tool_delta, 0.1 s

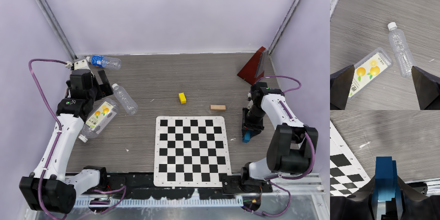R 326 873 374, -1 100 -1, 97 0 -23, 23. L -302 707 508, -18 54 82, 95 -11 28, 89. Camera 949, -3 87 50, 100 3 0

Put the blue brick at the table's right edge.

R534574495500501478477 L500500500
